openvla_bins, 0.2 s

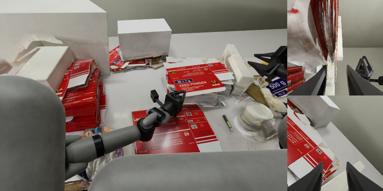R 451 -147 580, -51 -53 68, 63 -77 -13, 34. L 173 -2 627, 68 -53 50, 0 -69 -73, 29. Base. Camera 543, 1 -68 -73

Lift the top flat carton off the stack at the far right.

128 128 128 128 128 128 96 131 125 130 128 128 128 82 128 128 128
